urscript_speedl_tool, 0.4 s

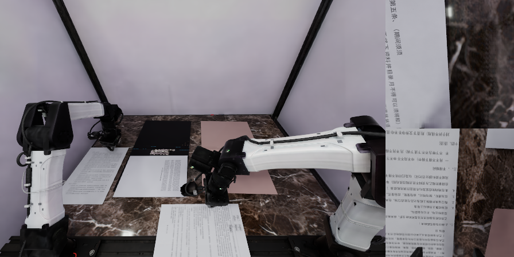R 58 522 226, -16 99 -1, -2 1 100, 42. L -437 568 528, -22 98 1, 2 0 100, 38. Camera 582, -1 64 76, 100 1 0

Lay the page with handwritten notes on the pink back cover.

speedl(in_tool([-0.012, 0.001, 0.058, 0.01, 0.00, -0.01]), a=5) # right
rq_move(142) # right
speedl(in_tool([0.000, 0.000, 0.000, 0.00, 0.00, 0.00]), a=5) # left
rq_move(153) # left
